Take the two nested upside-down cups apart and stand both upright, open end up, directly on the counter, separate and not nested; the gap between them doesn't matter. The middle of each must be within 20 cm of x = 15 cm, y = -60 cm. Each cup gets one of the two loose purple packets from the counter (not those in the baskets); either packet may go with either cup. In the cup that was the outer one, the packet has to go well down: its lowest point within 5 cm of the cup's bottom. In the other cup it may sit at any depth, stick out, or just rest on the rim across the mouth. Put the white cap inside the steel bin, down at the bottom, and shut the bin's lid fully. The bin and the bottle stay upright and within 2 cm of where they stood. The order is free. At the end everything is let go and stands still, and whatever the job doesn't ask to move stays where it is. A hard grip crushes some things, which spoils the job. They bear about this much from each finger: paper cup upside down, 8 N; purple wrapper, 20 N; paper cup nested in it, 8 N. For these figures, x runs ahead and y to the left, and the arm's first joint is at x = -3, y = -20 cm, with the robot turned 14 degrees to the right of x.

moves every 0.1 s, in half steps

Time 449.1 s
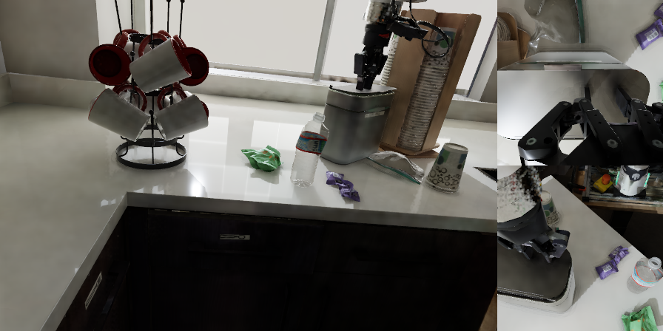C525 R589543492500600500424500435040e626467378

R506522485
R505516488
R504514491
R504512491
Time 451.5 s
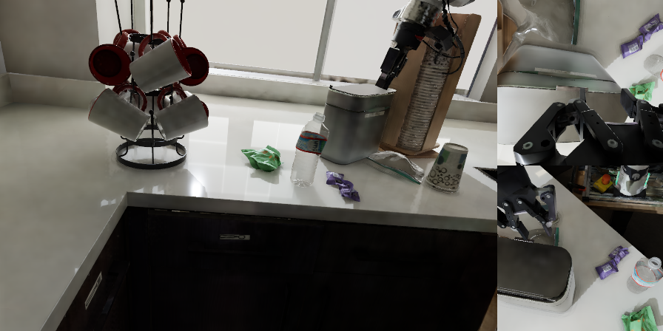C525 R601540485470595496444479420056e635461369

R611522424520468569537
R615530422527474570529
R617534421533478568520
R616536424540484567512
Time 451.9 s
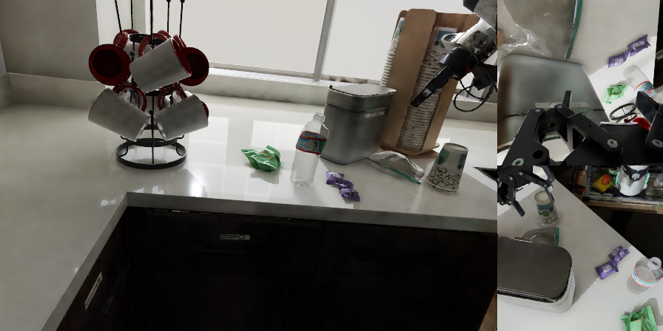C525 R622549473441580498462470412087e643458362

R615534427542486568500
R604528435549490567500
R599524447555494566500
R577522471560500558500
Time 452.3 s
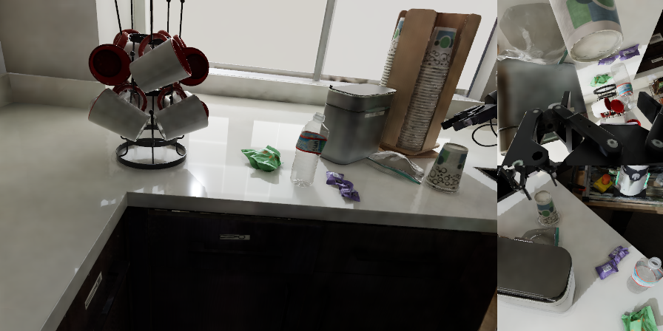C525 R639559459418556510473478406089e649458361

R560522489561504553500
R535514510552504540500
R520504523543502529500
R511490533532500516500
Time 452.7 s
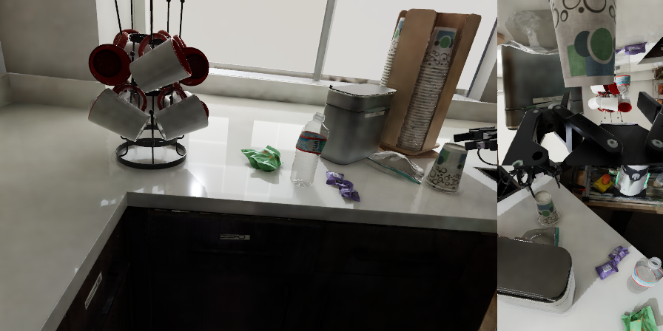C525 R645565454410536523472492404089e653461367

R506478536524498510500
R508468535517498506500
R509466532515498506500
R510466531514498504500
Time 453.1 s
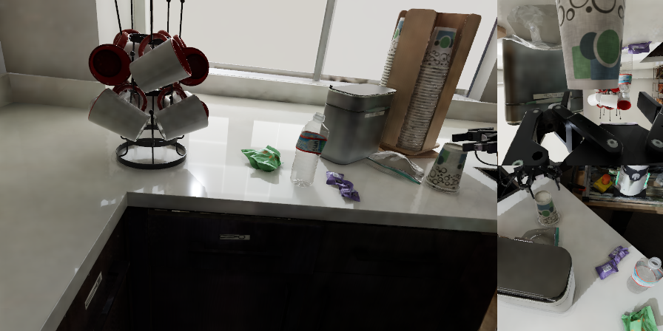C525 R644565456409533525472497404089e654461368

R511472528511498503500
R512482521505498502500
R507494512
R501504506
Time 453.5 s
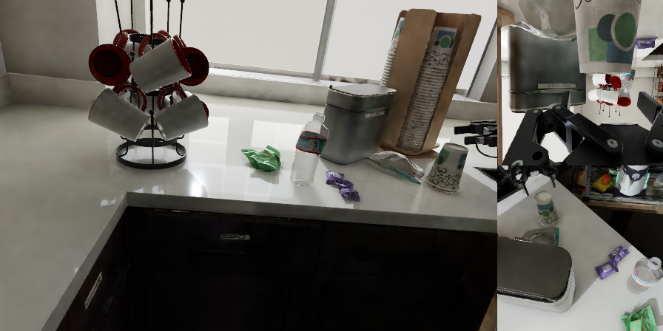C525 R646561459409531526473500404089e654462369

R499508503
R498506501
hold
hold
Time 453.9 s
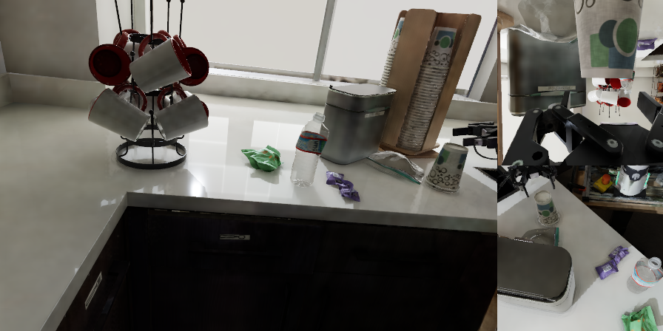C525 R645562459408531525474499404089e654462371

R501496497
R501496497
R499496498
R499496498
R499496498
R499496498
R499496498
R499504498
R497512499
R496536497
R496560497
R496584497
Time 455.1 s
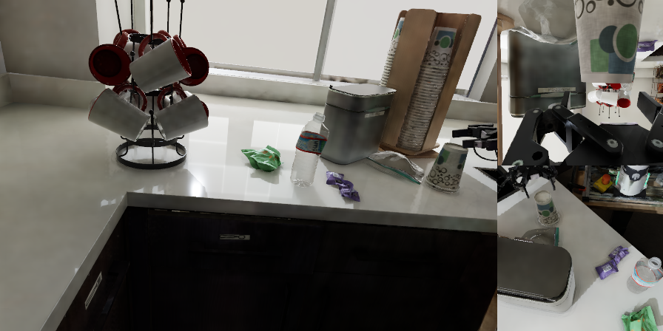C525 R645565459408531525474500404089e654463372

R497602499500502500500
R498600501500502500487
R499594503499502498487
R501578502499502498489
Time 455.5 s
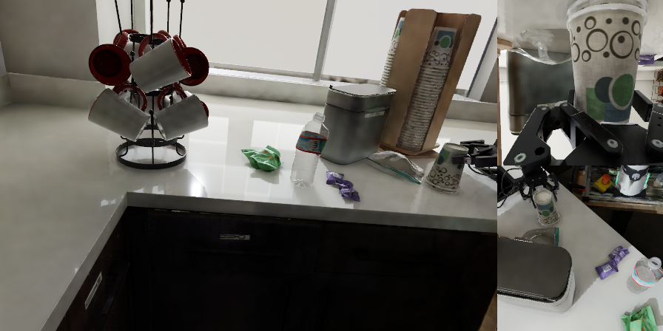C525 R645577458408530526473500404076e655468380

R503564505
R506554506
R507550508
R507544508
